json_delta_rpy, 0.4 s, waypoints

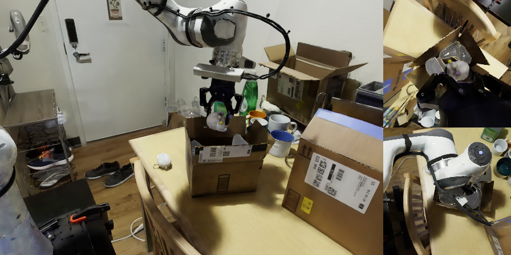R 596 43 248, -14 -7 -99, -47 88 0, 58. Camera 130 -469 594, 51 71 -48, 82 -57 3

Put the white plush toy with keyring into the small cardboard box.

{"arm": {"position": {"x": 1.8, "y": 2.8, "z": -135.8}, "rotation": {"roll": 0.3, "pitch": -1.0, "yaw": 0.7}, "grip": 0.22}}
